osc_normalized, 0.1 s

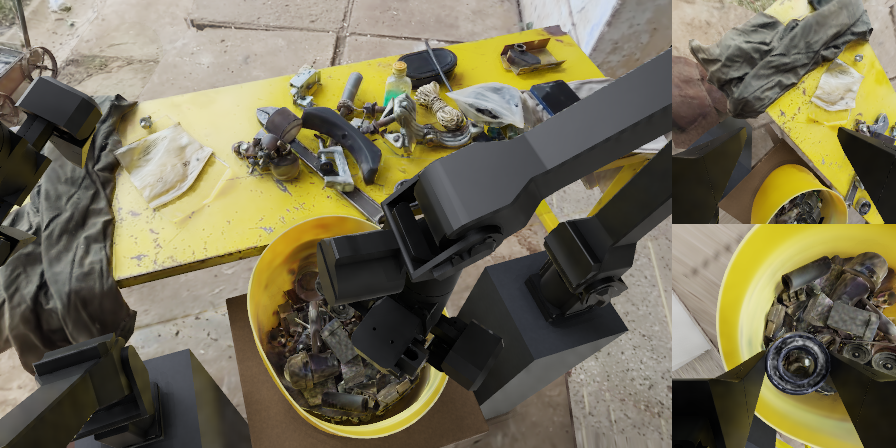R -17 -37 58, -12 12 -99, 82 57 -3, 50. L 192 289 194, 35 2 -94, 72 -64 26, 85. Camera -171 89 592, 52 -16 -84, -28 -96 1

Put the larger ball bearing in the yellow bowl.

[0.004, -0.010, -0.040, -0.008, 0.001, 0.000, 0.80, 0.000, 0.000, 0.000, 0.000, 0.000, 0.000, -1.00]
